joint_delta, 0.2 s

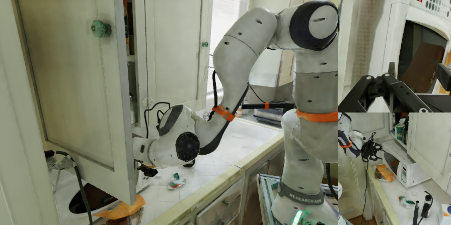R joints 11 6 13 -136 -94 132 31, 576 105 288, 70 -49 -52, -55 9 -83, 59. Camera 251 682 684, 30 -91 -30, -95 -31 0

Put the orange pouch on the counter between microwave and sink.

R507539503495433498630501
